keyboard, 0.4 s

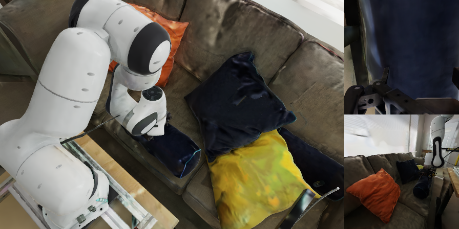R -60 1024 422, 1 100 0, 67 0 75, 88. Camera 1316, 0 89 45, 100 0 0

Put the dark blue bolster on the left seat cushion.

> f1 x40
